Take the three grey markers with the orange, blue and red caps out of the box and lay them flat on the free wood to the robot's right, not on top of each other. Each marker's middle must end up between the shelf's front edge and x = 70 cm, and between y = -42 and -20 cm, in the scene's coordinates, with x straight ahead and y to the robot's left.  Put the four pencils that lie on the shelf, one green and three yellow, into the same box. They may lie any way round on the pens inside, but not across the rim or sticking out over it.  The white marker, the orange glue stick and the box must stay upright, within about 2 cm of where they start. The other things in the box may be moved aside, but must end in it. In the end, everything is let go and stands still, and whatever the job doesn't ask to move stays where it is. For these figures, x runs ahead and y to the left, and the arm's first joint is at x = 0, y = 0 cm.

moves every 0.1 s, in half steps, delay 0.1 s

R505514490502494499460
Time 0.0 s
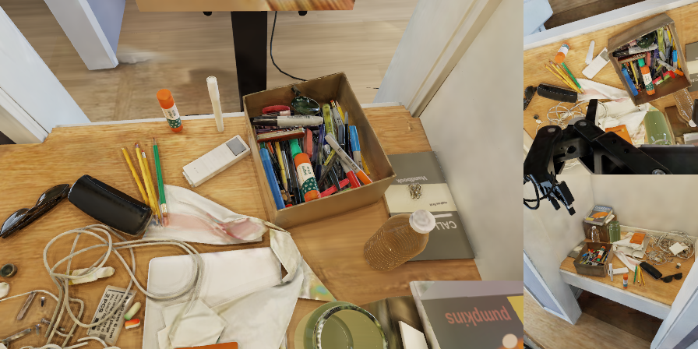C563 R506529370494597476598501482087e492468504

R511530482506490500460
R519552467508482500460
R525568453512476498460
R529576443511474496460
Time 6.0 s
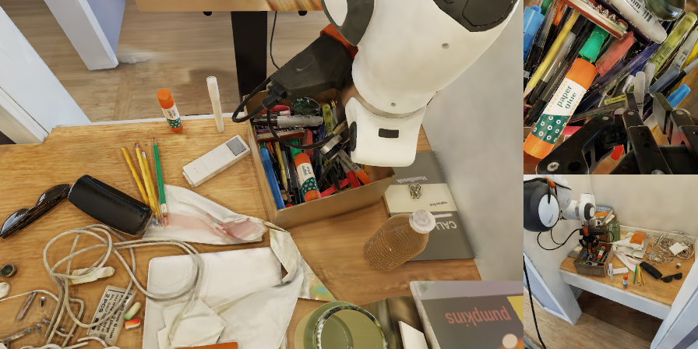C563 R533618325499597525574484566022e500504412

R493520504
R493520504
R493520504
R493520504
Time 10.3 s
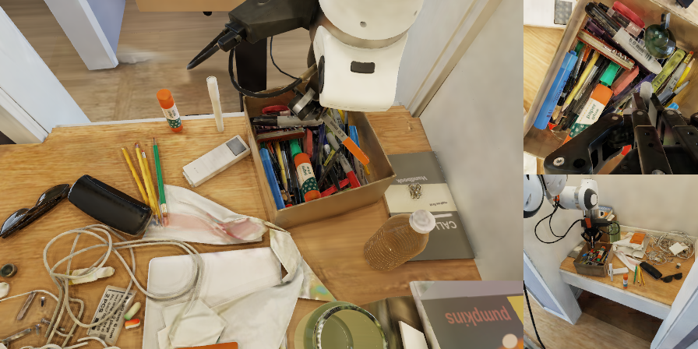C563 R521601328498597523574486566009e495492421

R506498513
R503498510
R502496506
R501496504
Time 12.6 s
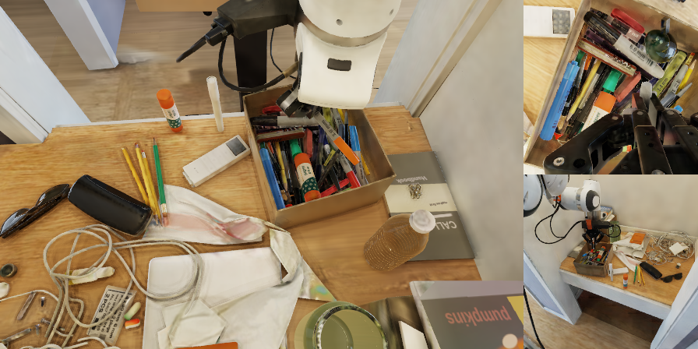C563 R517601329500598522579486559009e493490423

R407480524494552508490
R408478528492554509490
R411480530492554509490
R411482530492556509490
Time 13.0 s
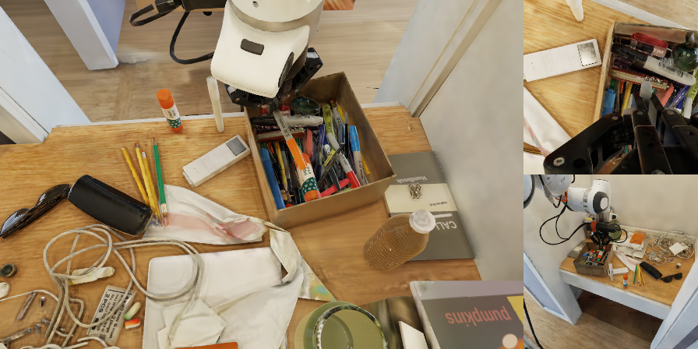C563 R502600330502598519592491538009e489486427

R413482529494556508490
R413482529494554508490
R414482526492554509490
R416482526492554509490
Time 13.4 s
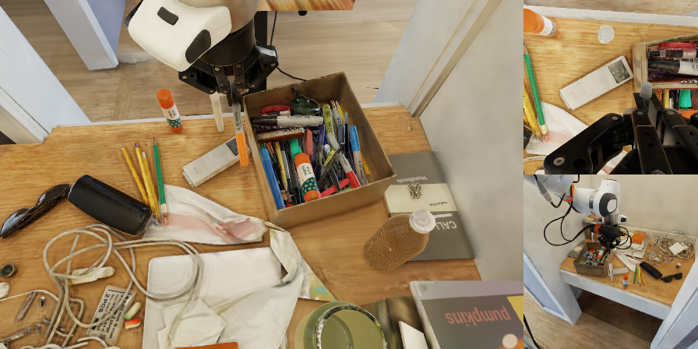C563 R487598332503599514599495512009e486482431

R416484526492554507490
R416486526492556507490
R415490524494556506490
R417498523494556508490
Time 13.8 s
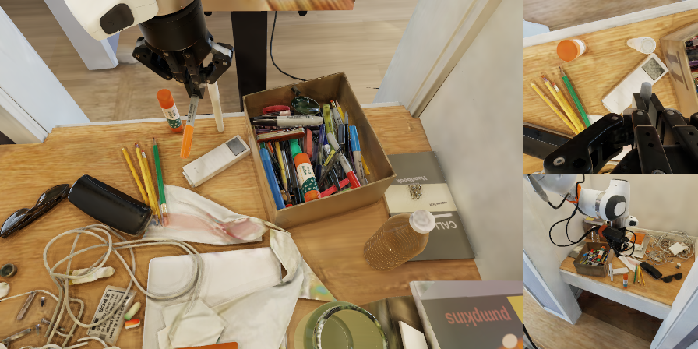C563 R473597334502600510599499484009e483479435

R419504521494554508490
R420514520492554507490
R422522518492554507490
R424530519494552506490
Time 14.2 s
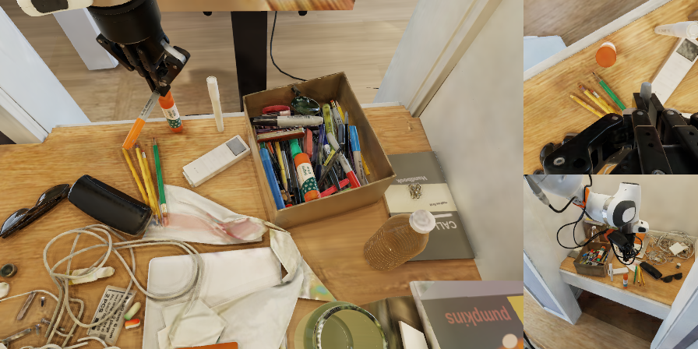C563 R459599336501600505591502458009e481478437

R428536518494550506490
R431546513494548506490
R432556510495548506490
R433562506495546506490
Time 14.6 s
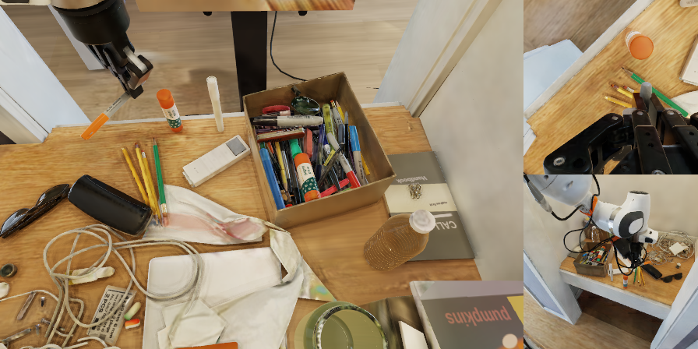C563 R447604339498600501578502437009e478479437

R432566504495546506490
R432568502495546506490
R432566502495546506490
R432566502496546507490
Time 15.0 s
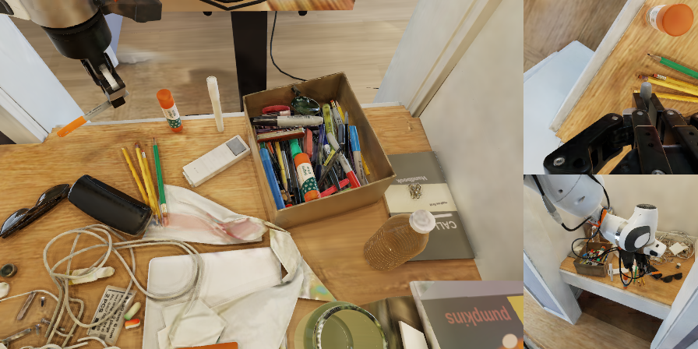C563 R436613341496600499561502421009e476482433

R431566500496546507490
R435568499495544506490
R438568496495540506490
R453552491497528505490
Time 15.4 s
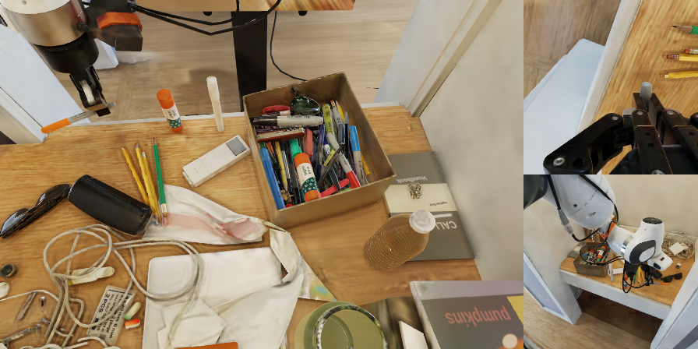C563 R425622343493600498541501409009e474486428

R465550488499520504490
R476546484499516502490
R480546483499514502490
R483542484499512502490
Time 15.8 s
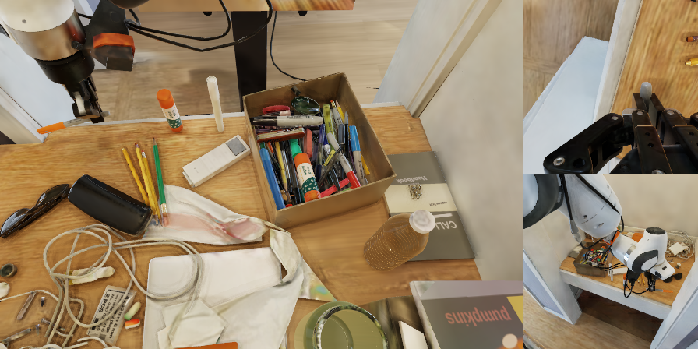C563 R420629344491600497531500405009e472490425

R486538483501508502490
R491532484
R493528483
R495526483
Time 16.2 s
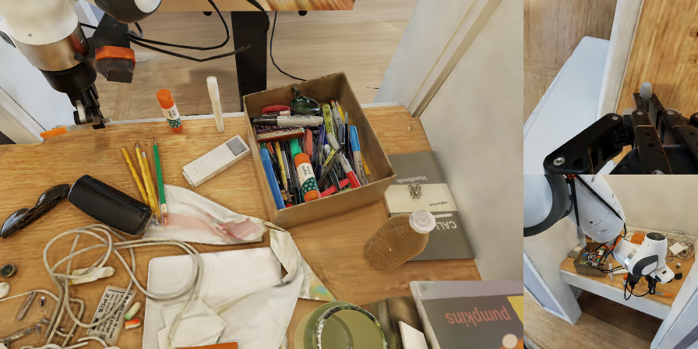C563 R419634344490600497528500404009e471493422

R497526484
R497528484
R499524484
R499518484
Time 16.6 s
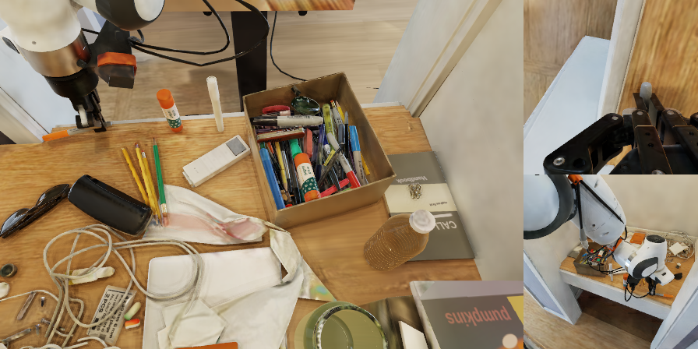C563 R418636344490599497527500404009e471495421

R501512483
R502508485
R502508485
R502508487
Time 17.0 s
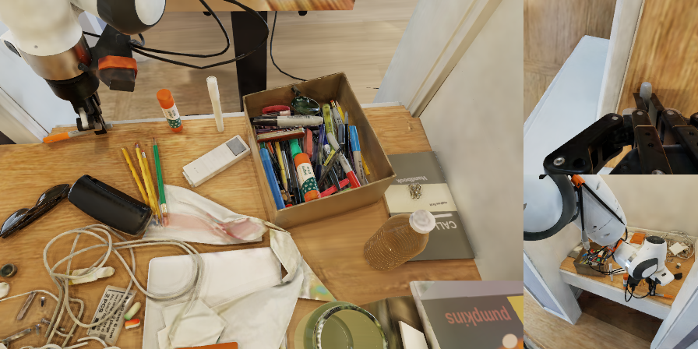C563 R418637344490599497527500404009e470496420

R501508491
R501504498
hold
hold
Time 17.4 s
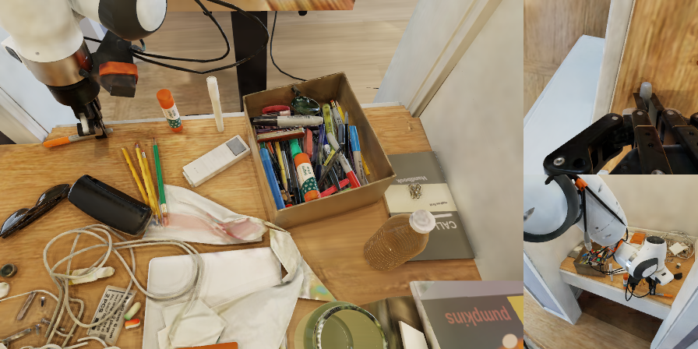C563 R418639342490599497527500404009e470497419

R501496504
R501496504
R501496504
R501498504
R503498503
R503496503
R502496501
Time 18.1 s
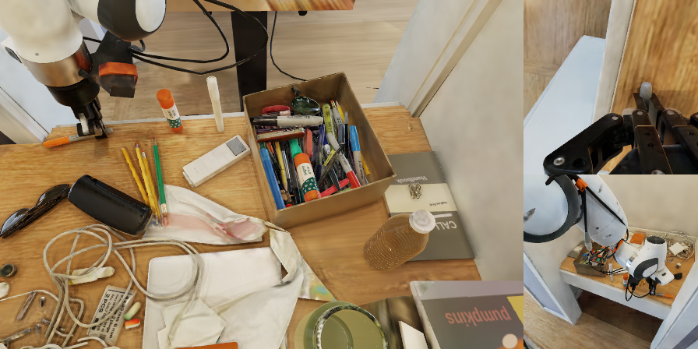C563 R418639342490599497527500404009e470498419

R501496502
hold
hold
hold
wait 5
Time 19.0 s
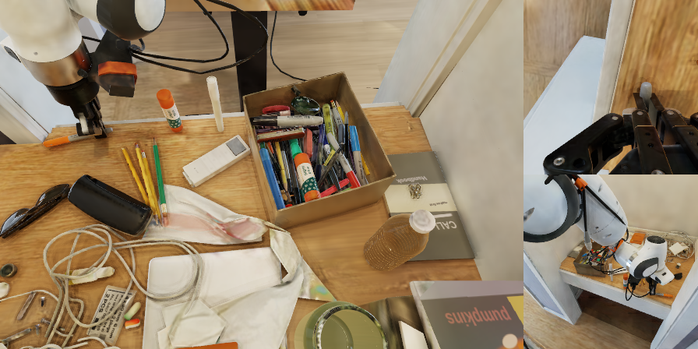C563 R418638342490599497527500404009e470497419

R501500502500500500514
R501502502500500500512
R501502502500500500512
R501500502500500500505
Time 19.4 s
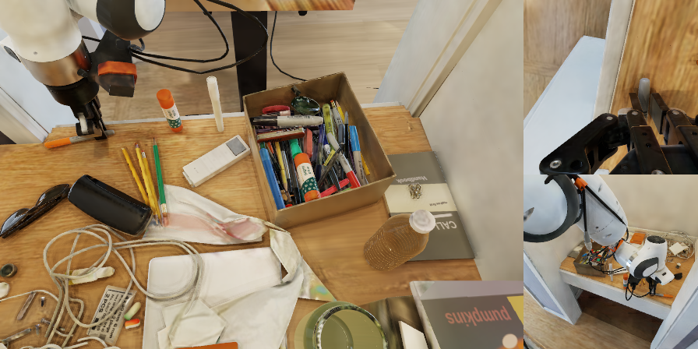C563 R418638342490599497527500404019e470497419

hold
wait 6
R502480499
R504460499500498500500
R518436497500492500500
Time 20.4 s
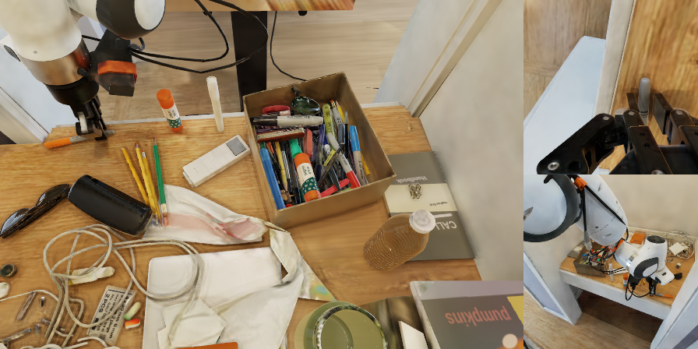C563 R418637342490599497527500404022e470496420

R532420494500484500500
R554424492500474500500
R570432491500466500500
R581444492500460500500
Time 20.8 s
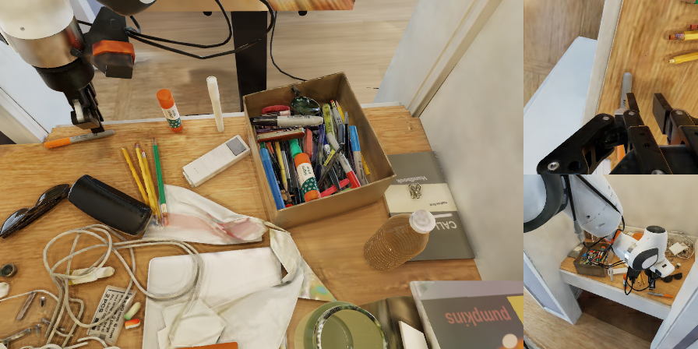C563 R423627340492600495533498406022e472491424

R583454491498458501500
R582456489498456501500
R580458488498456501500
R577456487498456501500
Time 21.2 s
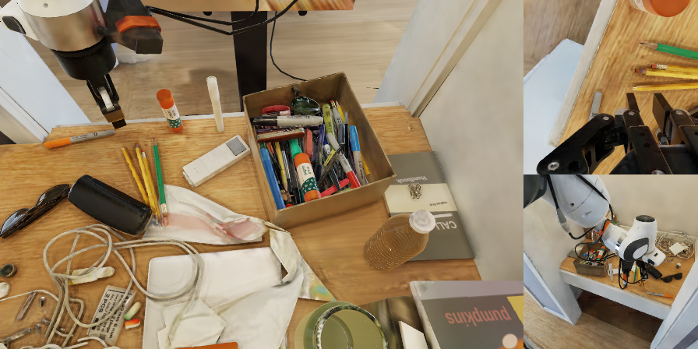C563 R435620337495600492549496413022e475486428

R577456487498456501500
R577456487499456502500
R577458487499456502500
R577462487499456502500
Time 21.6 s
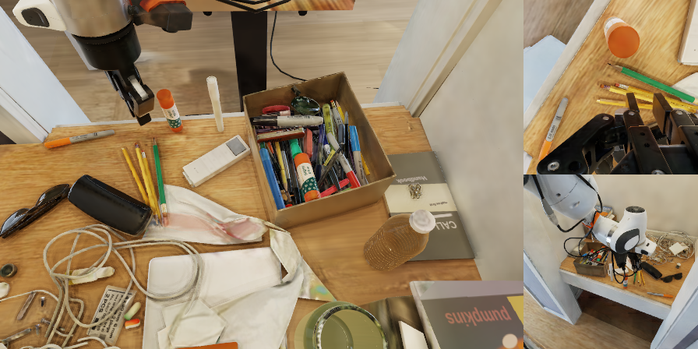C563 R450613334499599489568493427022e478481433

R579466484498458501500
R578472482498458501500
R580478482498458501500
R581484479498458501500
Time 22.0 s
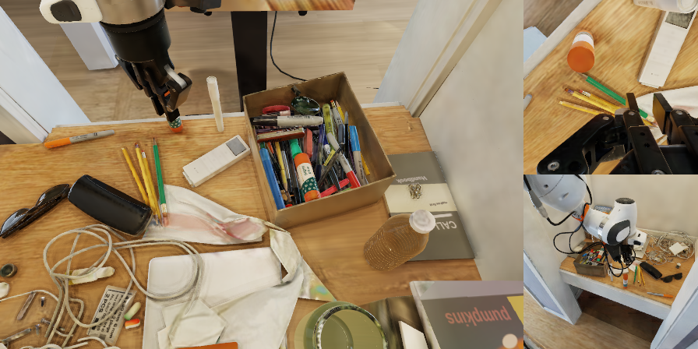C563 R463607331503599487582490443022e480479436

R585490478498460501500
R587496475498462501500
R585500472498462501500
R584504468498462499500
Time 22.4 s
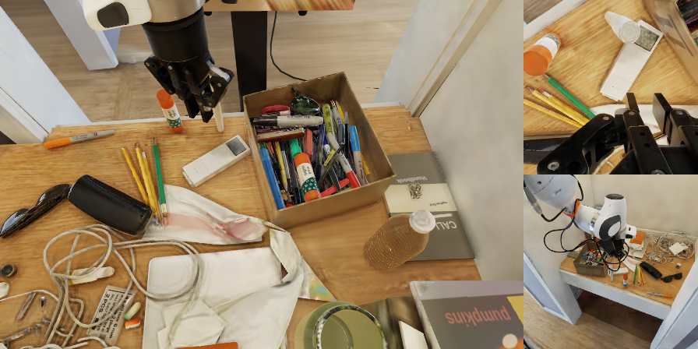C563 R477606329506599487591489461022e483478436

R583508464498462499500
R584514460498464499500
R587520456498464499500
R588524454498464499500
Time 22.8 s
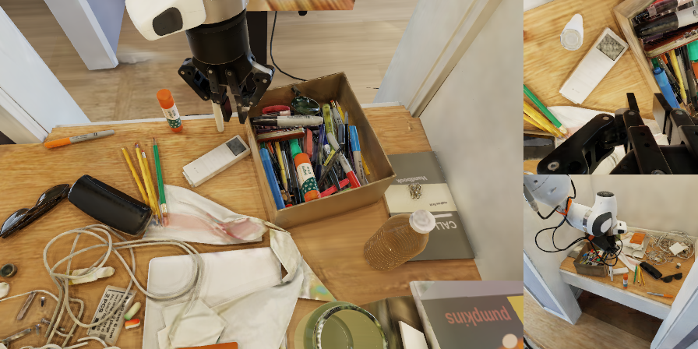C563 R491605327510599487597488479022e485479436

R590526451498464499500
R587526450498464499500
R587524450498464499500
R587524448498464499500
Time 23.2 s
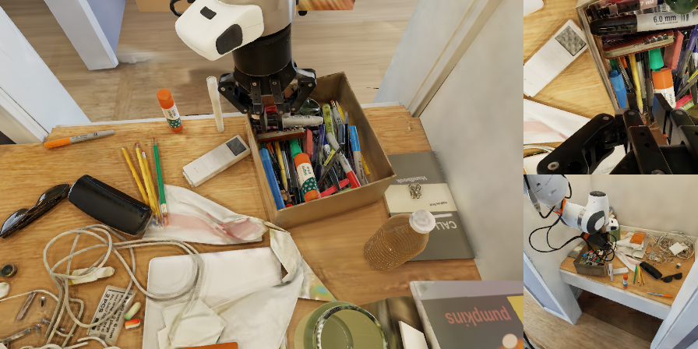C563 R506606324514598488599486497022e487481432

R587524448498464499500
R587526448498464499500
R579526451498466499500
R557526455498474501500
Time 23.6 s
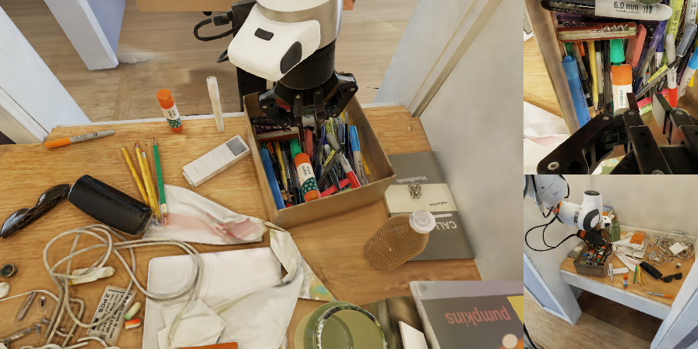C563 R520607321518598489598484515022e489484428

R547524456498478501500
R538524459499480502500
R536522462499482502500
R533522465499484502500
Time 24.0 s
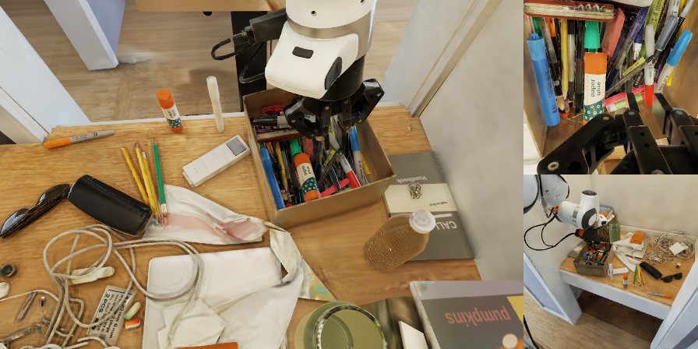C563 R528608318520598491595483526022e490488425

R527520466499486502500
R522520468499488502500
R516520470499490502500
R516520470499492502500
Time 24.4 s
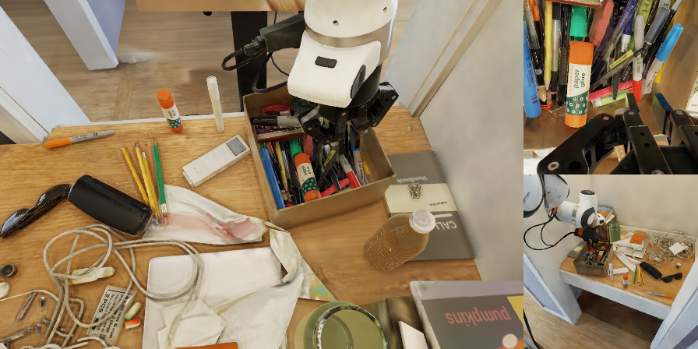C563 R533609317521597492593482532022e491489423

R516520472499492502500
R515520473499492502500
R509518474499494502500
R503518476
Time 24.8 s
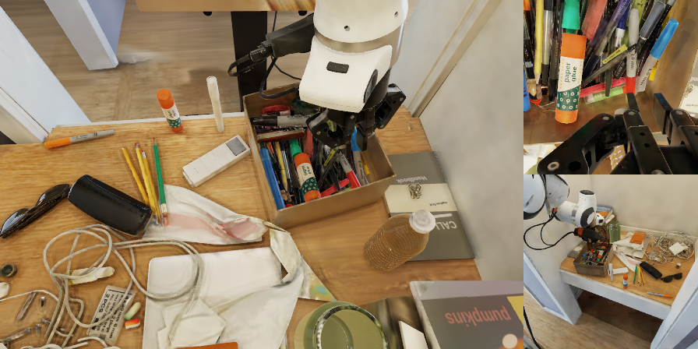C563 R535609316522597492592482534022e492490422

R499518477
R499518477
R499518477
R500516479
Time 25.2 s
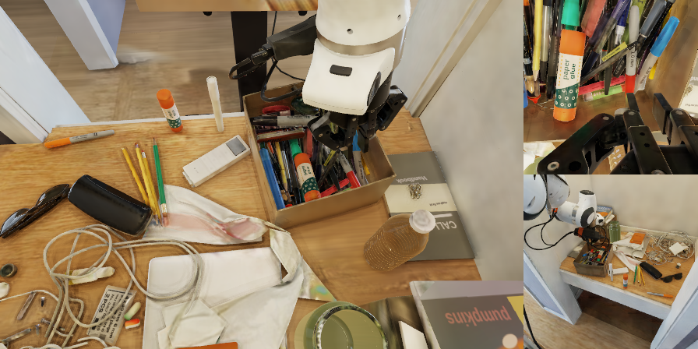C563 R536609315521597492592483536022e492491421

R500512485
R500506492
hold
R498496501
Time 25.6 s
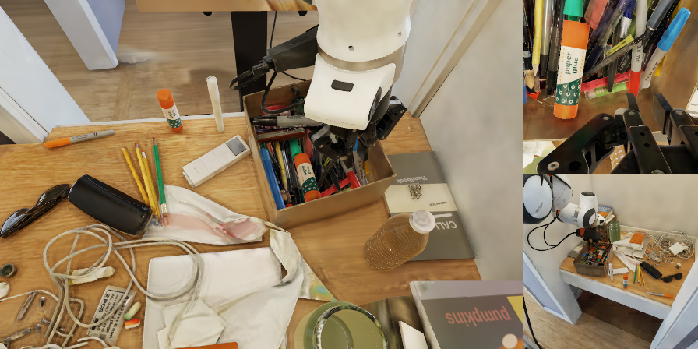C563 R536612313521597492592483537022e492494419

R497496503
R497496503
R497498505
R497498505
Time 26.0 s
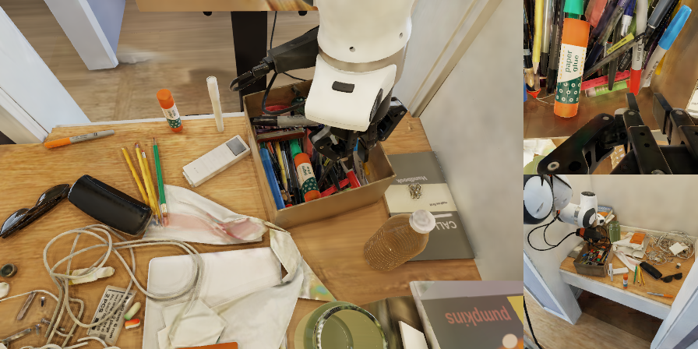C563 R536611312521597492592483537022e492494419

R497496505
R497496505
R497496505
R497496505
R497496505
R497498505
R499498504
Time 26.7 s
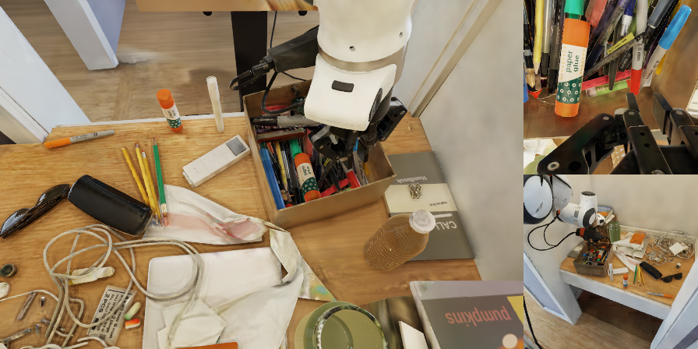C563 R536611312521597492592483536022e492494419

R499500504
R499500504
hold
hold
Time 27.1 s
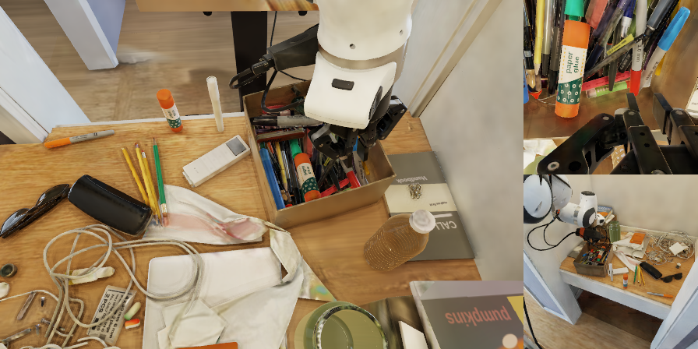C563 R536611313521598492592483536022e492494419

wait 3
R505524496
R511546495
R514562491
R519570486
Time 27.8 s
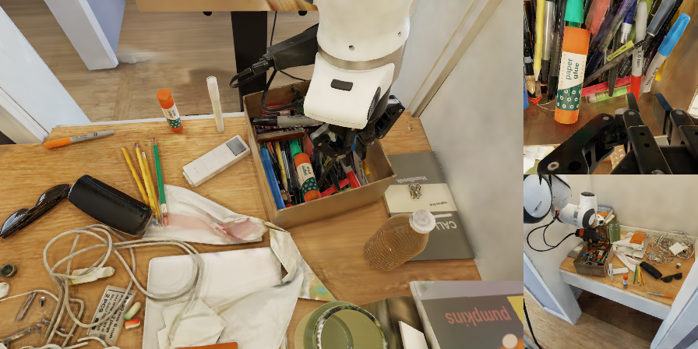C563 R536613314520598493592484536022e493494419

R517558480
R516552476
R515544474495500497500
R514536471495500497500
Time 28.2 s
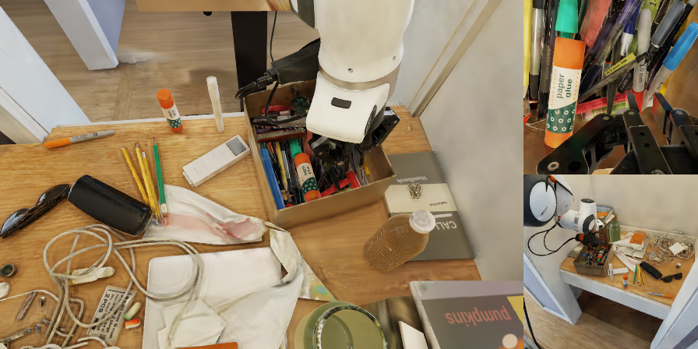C563 R537620315520598494592484536022e493497417

R514532471495502497500
R514530471495502497500
R514530471495502497500
R514530471495500497500
